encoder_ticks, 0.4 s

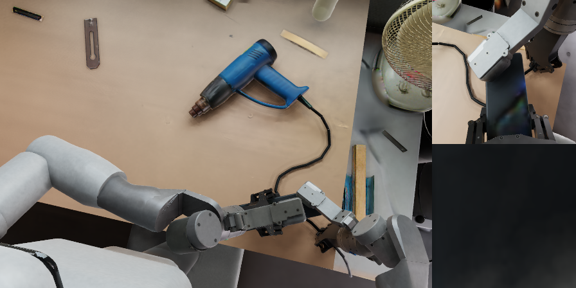R joints -60 67 27 -117 3 42 57, 179 -389 14, -3 13 -99, 82 -56 -10, 7. L joints -44 -3 88 -105 -87 48 58, 208 -262 115, 26 -61 -75, -92 -40 0, 57. Camera 182 -166 857, 19 9 -98, 21 -98 -5
1371,2806,2352,718,2086,2531,2697,7,1549,2013,3053,855,1059,2594,2708,57

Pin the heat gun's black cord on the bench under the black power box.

1374,2803,2351,713,2089,2526,2698,0,1551,1988,3082,913,1101,2566,2666,16
